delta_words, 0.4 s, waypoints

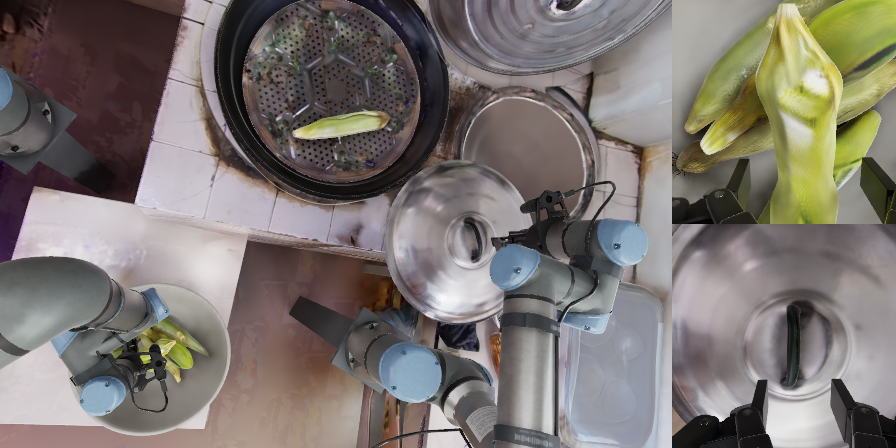R 679 814 26, 6 100 5, 95 -7 30, 45. L -139 1270 -283, 12 99 3, 26 0 -97, 75. Camera 1030, 31 95 6, 95 -31 0

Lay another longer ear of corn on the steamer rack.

R close 1 L down 3 away 2 tipaway 0 close 1
